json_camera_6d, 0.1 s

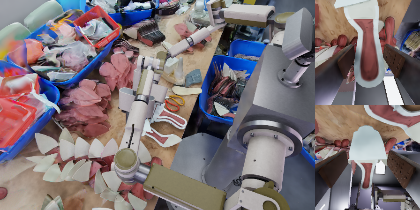R -67 50 1128, -29 95 -12, 95 28 -10, 70. L -104 97 954, -14 85 51, 92 29 -24, 52. Camera 1073, 0 -58 -81
{"right": {"position": [-0.067, 0.050, 1.128], "rotation": [0.060, 0.147, 0.987, 0.954, 0.282, -0.100], "gripper": 0.070}, "left": {"position": [-0.104, 0.097, 0.954], "rotation": [0.358, -0.439, 0.824, 0.924, 0.294, -0.244], "gripper": 0.052}}

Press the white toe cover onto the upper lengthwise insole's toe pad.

{"right": {"position": [-0.066, 0.044, 1.125], "rotation": [0.053, 0.145, 0.988, 0.955, 0.280, -0.092], "gripper": 0.071}, "left": {"position": [-0.104, 0.097, 0.954], "rotation": [0.357, -0.439, 0.824, 0.924, 0.294, -0.244], "gripper": 0.026}}
